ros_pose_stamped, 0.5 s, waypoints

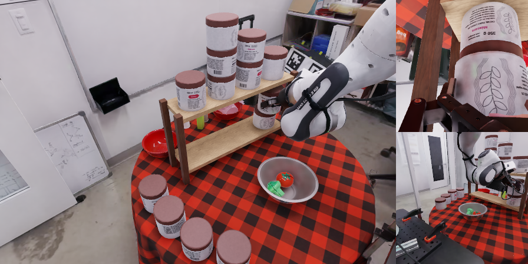R 707 -259 191, 67 -34 -66, 44 90 0, 88. Camera 294 493 720, 59 -50 -63, -68 -73 -5
pose: {position: {x: 0.7074, y: -0.2587, z: 0.1907}, orientation: {x: 0.206, y: 0.887, z: -0.096, w: 0.402}}
gripper: {position: 0.0876}

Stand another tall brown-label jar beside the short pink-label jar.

pose: {position: {x: 0.5640, y: -0.1919, z: 0.2279}, orientation: {x: 0.034, y: 0.969, z: -0.008, w: 0.243}}
gripper: {position: 0.0477}
